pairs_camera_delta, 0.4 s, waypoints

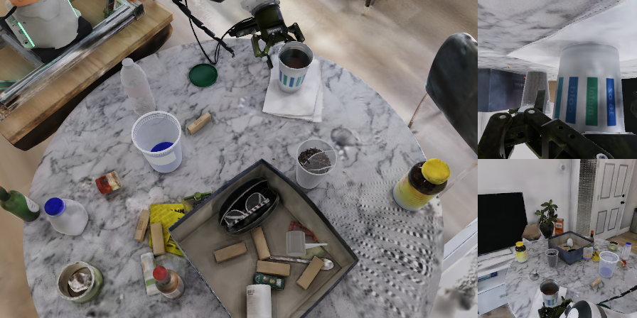R 135 -273 1078, 34 94 -1, 92 -33 20, 88. Camera 897, 0 -45 -89

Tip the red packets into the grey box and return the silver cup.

position x=+23 y=+32 z=-2 rotation rx=+0.0 ry=+0.6 rz=-1.4 grip=+1
